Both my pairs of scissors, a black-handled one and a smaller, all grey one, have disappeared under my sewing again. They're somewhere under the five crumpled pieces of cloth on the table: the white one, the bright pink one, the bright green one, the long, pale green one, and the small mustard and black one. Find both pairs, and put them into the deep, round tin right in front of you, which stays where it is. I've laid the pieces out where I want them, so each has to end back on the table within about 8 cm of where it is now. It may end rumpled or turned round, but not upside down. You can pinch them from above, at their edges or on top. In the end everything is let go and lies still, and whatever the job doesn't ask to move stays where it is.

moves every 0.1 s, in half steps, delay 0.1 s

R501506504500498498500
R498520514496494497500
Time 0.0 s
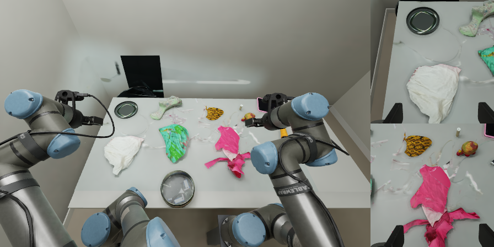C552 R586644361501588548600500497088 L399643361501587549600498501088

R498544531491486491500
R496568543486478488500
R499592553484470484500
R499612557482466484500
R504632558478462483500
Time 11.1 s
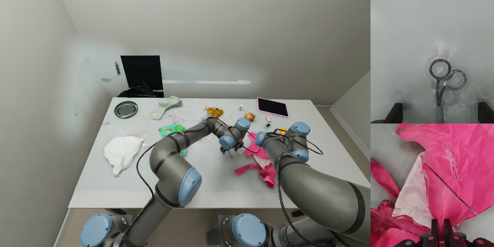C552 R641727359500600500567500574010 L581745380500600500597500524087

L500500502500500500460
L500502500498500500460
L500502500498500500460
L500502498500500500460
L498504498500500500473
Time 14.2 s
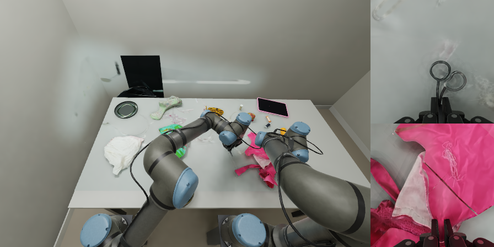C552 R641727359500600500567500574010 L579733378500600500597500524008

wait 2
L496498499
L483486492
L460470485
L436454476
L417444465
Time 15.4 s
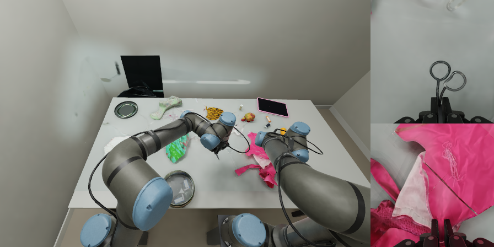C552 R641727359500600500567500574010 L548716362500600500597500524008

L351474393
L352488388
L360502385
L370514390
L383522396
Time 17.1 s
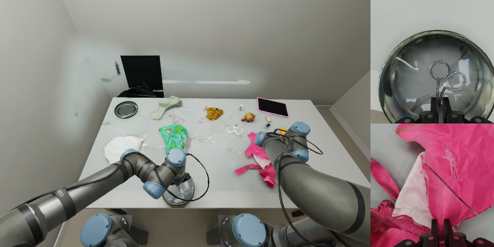C552 R641727359500600500567500574010 L494720318500600500597500524008

L502616502
L497610494
L495578493
L495538495
L498510498
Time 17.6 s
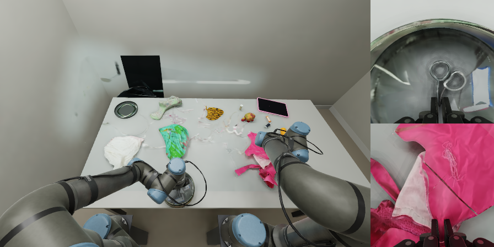C552 R641727359500600500567500574010 L494741318500600500597500524008

hold
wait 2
R479504511
R429516540500496500491
R362532571500492500491
R309544584500490500491
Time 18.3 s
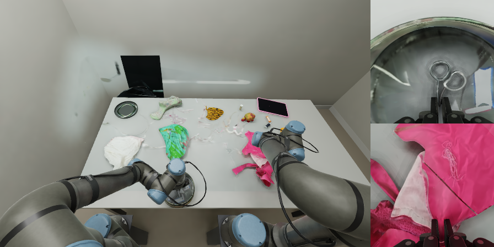C552 R633729363500600500566500575010 L494742317500600500597500524008

R292546572500490500491
R311540549500490500491
R368526525500492500491
R439512508
R484504502
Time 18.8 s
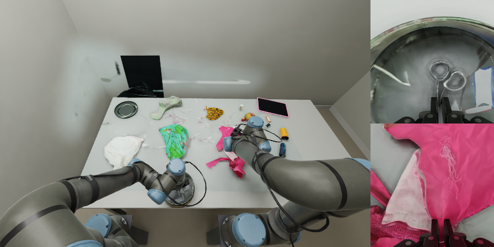C552 R595737376500600500561500579010 L494742317500600500597500524008

hold
hold
hold
hold
R500500500500500500531 L500500500500500500532
R500500500500500500531 L500500500500500500532
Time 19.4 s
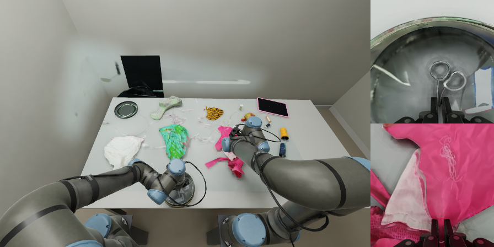C552 R594738376500600500561500580010 L494742317500600500597500524008

R500500500500500500531 L500500500500500500532
R500500500500500500520 L500500500500500500519
R500500500500500500508 L500500500500500500506
hold
hold
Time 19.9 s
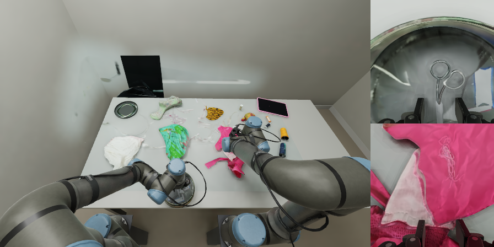C552 R594738376500600500561500580041 L494742317500600500597500524040

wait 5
R500488500 L500488500
R500476500 L500476500
R500464500 L502466502
R500464502 L502466502
R500464502 L502466502
R500466502 L502466500
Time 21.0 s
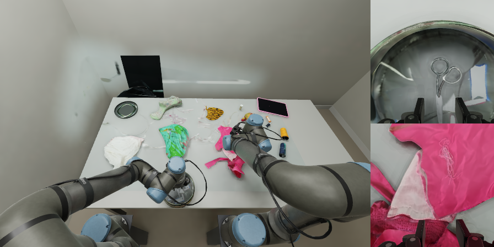C552 R594732375500600500561500580041 L494737317500600500597500524040

R500468502 L502470502
R500468502500500500520 L502470502500500500505
R500466502500500500520 L502468502500500500505
R500464500500500500519 L502466500502500500505
R500464500502500500507 L502466500
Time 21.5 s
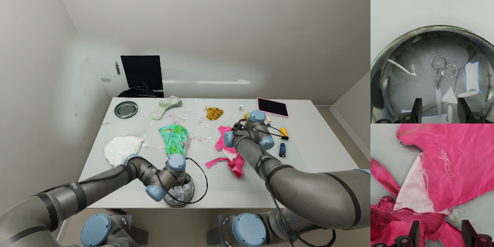C552 R594725376500600499561501580057 L494730317500600500597500524046

R500464502 L502466500
R500464502 L502466502
R498470502 L502470502
R500482502 L502482502
R500492502 L502492500
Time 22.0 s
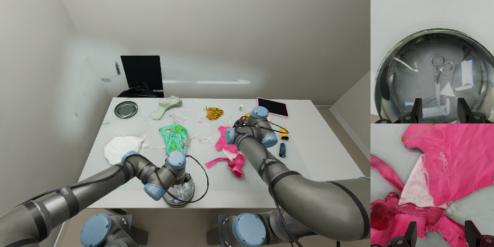C552 R594718375500600500561500580060 L494723317500600500597500524046

R500496502
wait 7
L495500511
L483502539
L464502581
L439504621
L413506649
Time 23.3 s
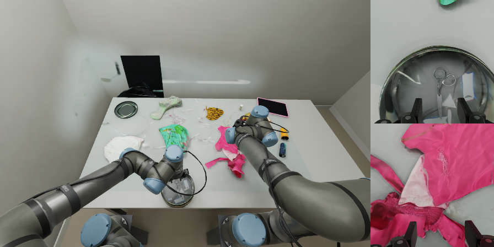C552 R594718376500600500561500580060 L490722326500600500597500524046

L381510665
L351512671
L322514665
L300516649
L287516627
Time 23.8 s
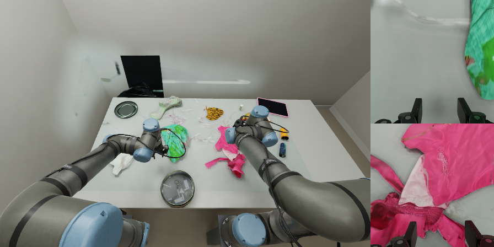C552 R594718376500600500561500580060 L459724363500600500597500524046

L285516601500498500500
L296516575
L321516550
L361514530
L411508514
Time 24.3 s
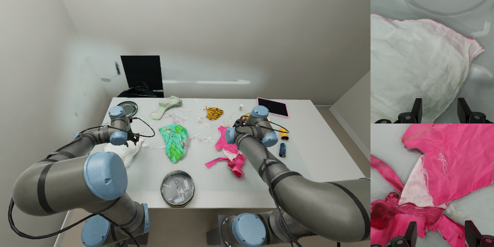C552 R594718376500600500561500580060 L414728383500600500597500525046

L460504505
L488502502
hold
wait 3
L498512500
L498524498
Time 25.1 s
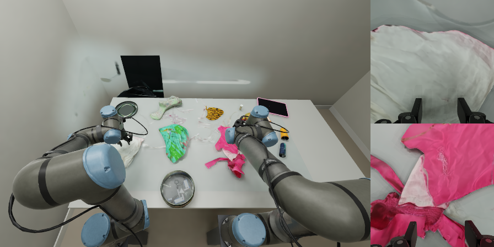C552 R594718376500600500561500580060 L406729384500600500597500525046

L499534496
L499528496
L500520498
L500512498
L500508498498500500460
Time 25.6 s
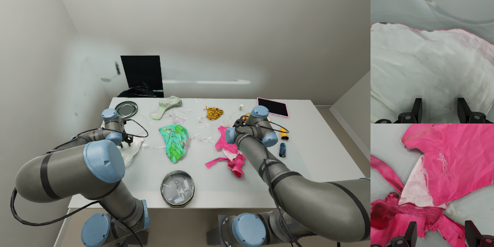C552 R594718376500600500561500580060 L406734384500600501597500525046

L500504498498500500460
L500502498498498500460
L502500500500500500474
L502500500500500500490
L502500500500500500491
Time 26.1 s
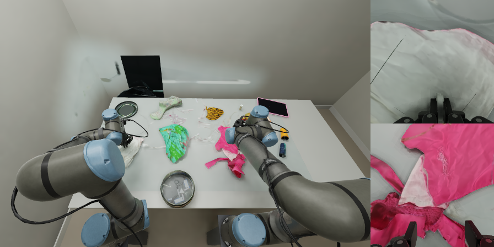C552 R594718376500600500561500580060 L405735384500600500597500525009

L502500500500500500491
L502500500500500500491
hold
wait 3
L500488498
L500476500
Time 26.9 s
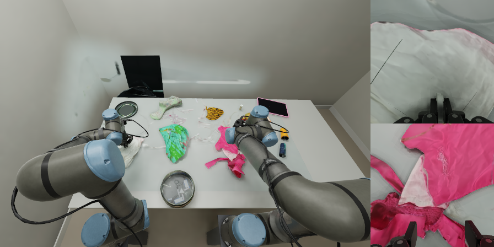C552 R594718376500600500561500580060 L406735384500600500597500525009

L498466500
L498466502
L498466500
L498466502
L498464502
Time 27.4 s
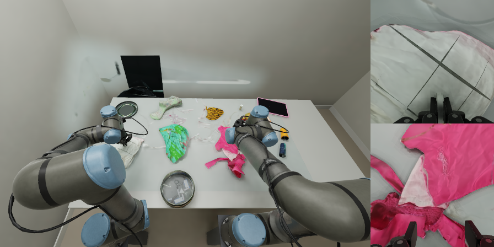C552 R594718376500600500561500580060 L406728383500600500597500525009

L498466502
L498478502
L498490502
hold
hold
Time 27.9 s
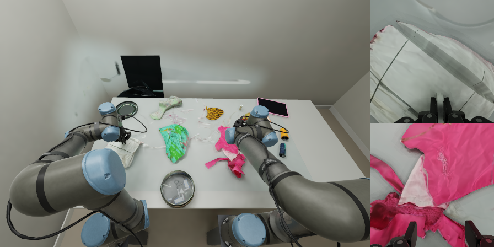C552 R594718376500600500561500580060 L406723383500600500597500525009

hold
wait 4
L485500492
L446498471
L395498437
L358496404
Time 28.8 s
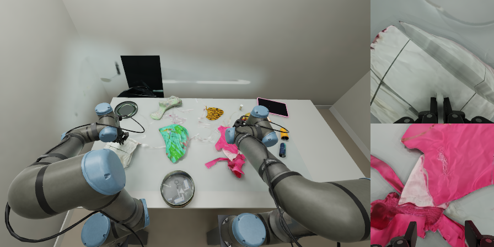C552 R594718376500600500561500580060 L400722380500600500597500525009

L347498379
L357500368
L382504368
L415506388
L450506426
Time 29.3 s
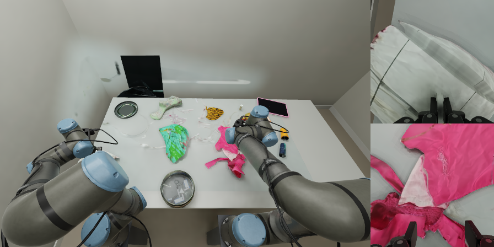C552 R594718376500600500561500580060 L369722353500600500597500525009

L479504466
L495502493
hold
hold
hold
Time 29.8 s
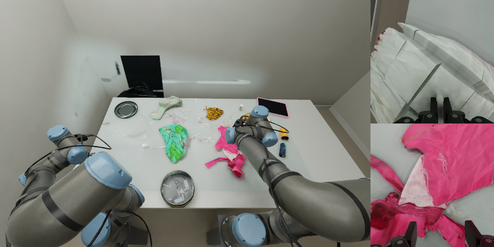C552 R594718376500600500561500580060 L364723347500600500597500525009

hold
L532510510
L601526529
L662542537
L651536527
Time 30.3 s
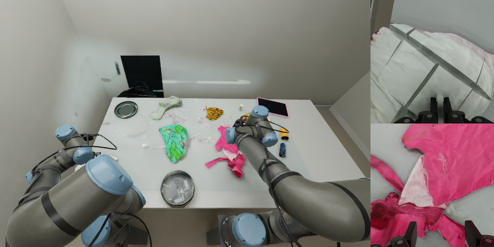C552 R594718376500600500561500580060 L375726350500600500597500525009

L582520509
L523504503
hold
hold
hold
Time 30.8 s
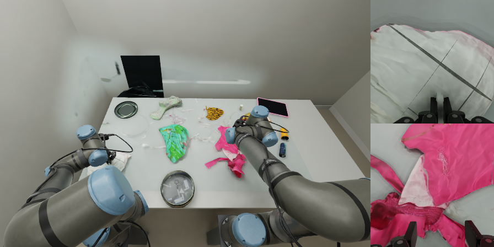C552 R594718376500600500561500580060 L389729352500600500597500525009

L507500519
L523500566
L546506623
L575516658
L588526650
L574524605
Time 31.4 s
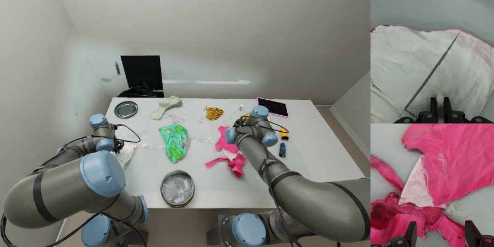C552 R594718376500600500561500580060 L399731374500600500597500525009

L537512550
L510504513
hold
hold
hold
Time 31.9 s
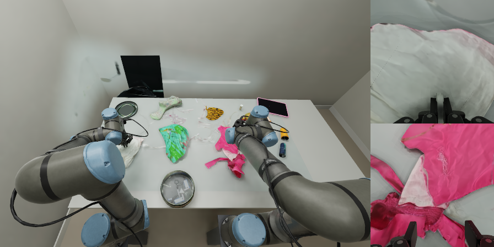C552 R594718376500600500561500580060 L406733384500600500597500525009

L500500500500500500531
L500500500500500500531
L500500500500500500531
L500500500500500500518
L500500500500500500505
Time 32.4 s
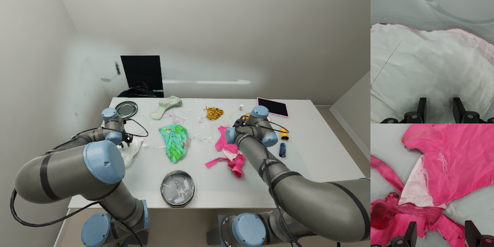C552 R594718376500600500561500580060 L406733384500600500597500525038

hold
hold
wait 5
L500488500500500500520
L500476500500500500520
L500466500500500500518
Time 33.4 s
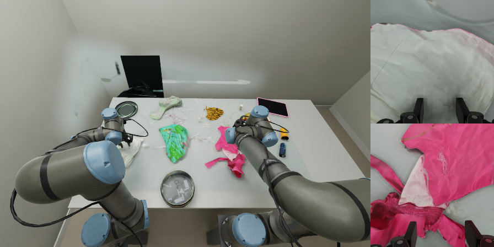C552 R594718376500600500561500580060 L406732384500600500597500525049

L500464500500500500505
L500464500
L500464500
L500466500
L500468500
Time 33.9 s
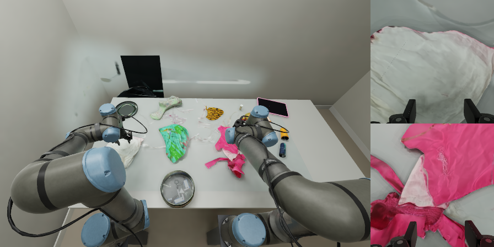C552 R594718376500600500561500580060 L406725383500600500597500525060

L500480502
L500490502
hold
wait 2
R483502510
R435504539
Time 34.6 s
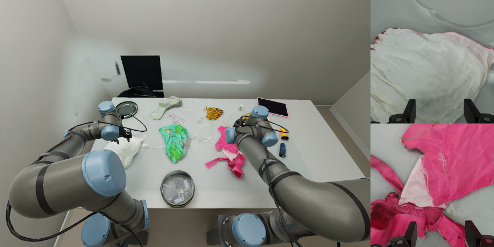C552 R593718376500600500561500580060 L406721384500600500597500525060

R363508575
R291514598500502500500
R236524593
R199532570500504500500
R301522534
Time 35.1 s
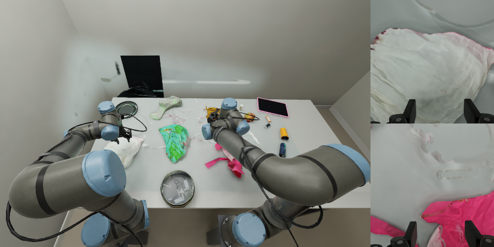C552 R553721393500600500561500579060 L406721384500600500597500525060

R304524512
R298526494498502500500
R258534484
R346524480
R432512489
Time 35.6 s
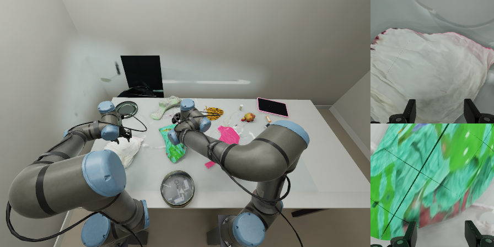C552 R504727394500600500563500578060 L406721384500600500597500525060

R484502498
hold
hold
hold
R502514500500502500485
R504526497500502500485
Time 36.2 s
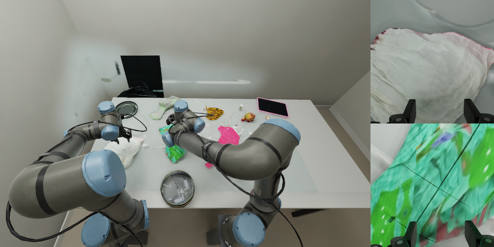C552 R498728393500600500563500578060 L406721384500600500597500525060

R505534495500502500486
R507532495
R506524497
R504516497
R502508500500500500460
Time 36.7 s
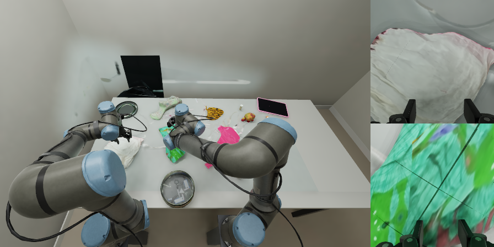C552 R499733393500600500563500577045 L406721384500600500597500525060

R502504498500500500460
R500502500500500500460
R500502498500500500471
R500500500500500500486
R500500500500500500492
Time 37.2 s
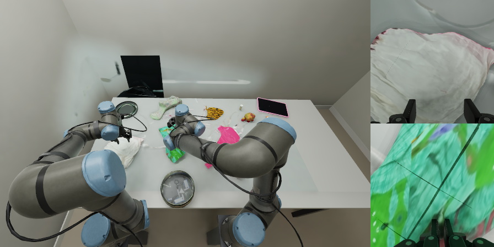C552 R499734393500600500563500577009 L406721384500600500597500525060

R500500500500500500492
R500500500500500500492
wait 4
R500488500
R500476500
R500466500
R498464500
R498464500
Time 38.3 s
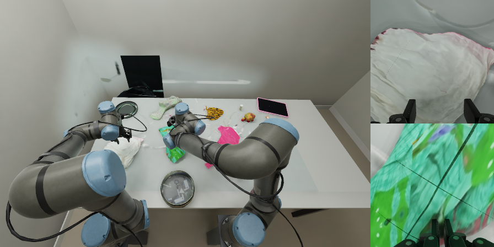C552 R500730392500600499563500577009 L406721384500600500597500525060

R498464502
R500464502
R500466500
R500478500
R500490500
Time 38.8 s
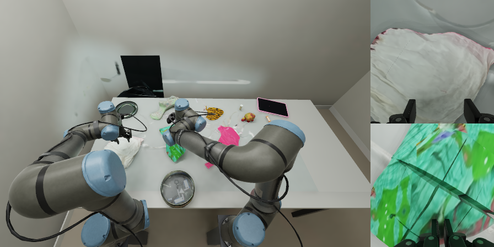C552 R500723392500600500563500577009 L406721384500600500597500525060

R498496502
hold
hold
hold
hold
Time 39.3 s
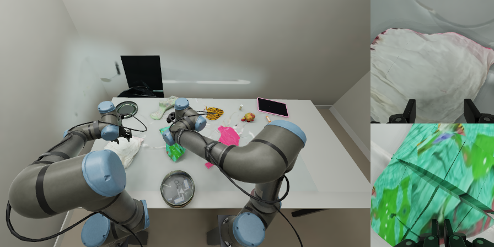C552 R499723393500600500563500577009 L406721384500600500597500525060

R526498511
R587500535
R665500557
R714500561
R712500547
R653500526
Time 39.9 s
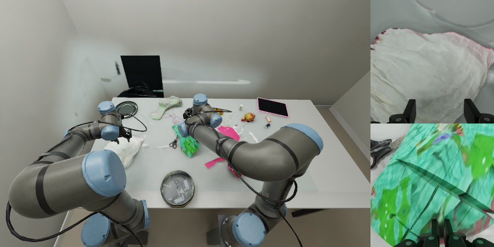C552 R529722402500600500564500577009 L406721384500600500597500525060

R574502510
R518500502
hold
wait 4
L513502508500506500500
L552508529500520500500
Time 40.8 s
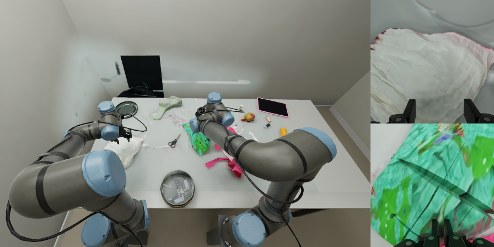C552 R543722404500600500564500577009 L406721384500600500597500525060

L613518558500540500500
L671528576500560500500
L720538576500572500500
L750548560500578500500
L763554534500576500500
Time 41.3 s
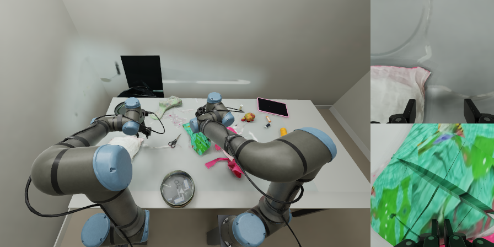C552 R543722404500600500564500577009 L440726397500600500599500485060

L745554510500568500500
L703546491500556500500
L632532489500536500500
L559516492500516500500
L512506498
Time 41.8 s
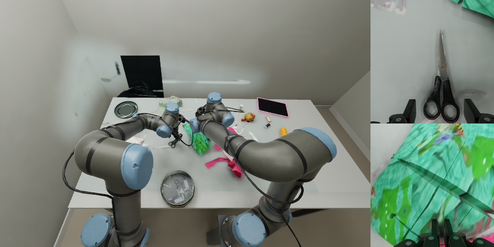C552 R543722404500600500563500577009 L485736399500600500583500444060

hold
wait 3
L505516509
L515542524
L520552530
L515534518
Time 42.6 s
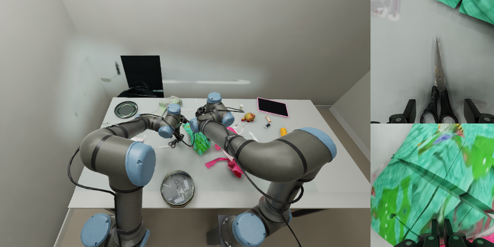C552 R543722404500600500563500577009 L487740401500600500583500443060

L507512505
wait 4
L500502500
L500506500
L500506500
L500508500
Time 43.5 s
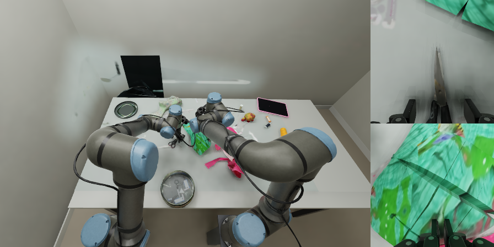C552 R543722404500600500563500577009 L489744403500600500582500443060

L500504498498500500460
L500504498498500500460
L500500498500500500460
L500500500500500500460
L500500500500500500473
